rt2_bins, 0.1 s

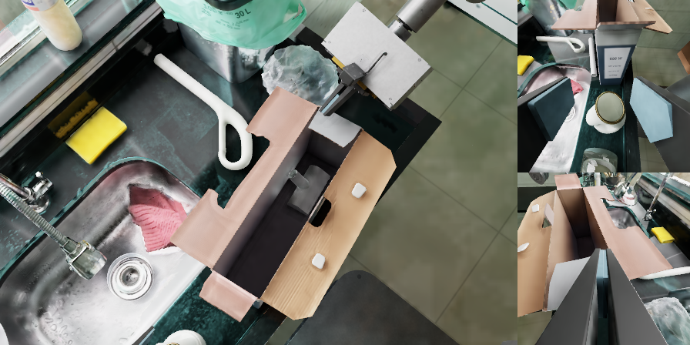R 501 -260 239, 12 81 -57, 99 -14 1, 0. L 446 189 216, 10 -78 -62, -99 -12 -1, 58. Camera 357 86 940, 21 -25 -94, -76 -65 0

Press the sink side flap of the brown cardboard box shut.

0 132 126 130 128 128 128 255 127 125 130 127 128 128 96
